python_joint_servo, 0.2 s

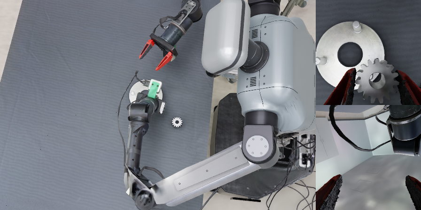R joints 15 125 -26 -101 -45 -91, 337 -52 297, 54 82 -16, -78 57 25, 68. L joints -19 149 -60 16 61 15, 321 22 90, -12 -49 -86, -97 23 0, 42. Camera 263 444 1408, 3 -29 -96, -99 -11 0
right.servo_j([0.258, 2.187, -0.446, -1.757, -0.780, -1.586])
right.gripper.move(0.068)
left.servo_j([-0.336, 2.607, -1.050, 0.276, 1.057, 0.258])
left.gripper.move(0.042)

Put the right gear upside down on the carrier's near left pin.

left.servo_j([-0.319, 2.608, -1.068, 0.283, 1.053, 0.272])
left.gripper.move(0.027)
